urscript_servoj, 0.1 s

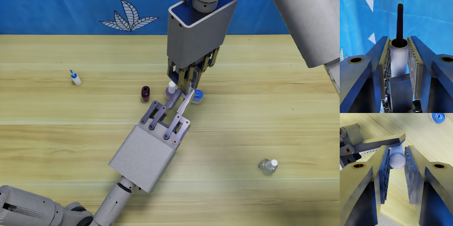R joints -13 89 76 -43 42 116 -3, 520 -101 227, -16 5 -99, 60 -79 -13, 13. L joints 7 104 44 -74 21 92 25, 511 -96 191, 82 -55 18, 56 82 -6, 14. Camera 271 -55 777, 33 -2 -95, -1 -100 2
servoj([-0.2202, 1.5459, 1.3216, -0.7502, 0.7409, 2.0318, -0.0591]) # right
rq_move(213) # right
servoj([0.1302, 1.8079, 0.7703, -1.2969, 0.3705, 1.6102, 0.4357]) # left
rq_move(209) # left

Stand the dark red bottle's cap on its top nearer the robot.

rq_move(141) # right
servoj([0.1302, 1.8079, 0.7703, -1.2969, 0.3705, 1.6102, 0.4369]) # left
rq_move(234) # left
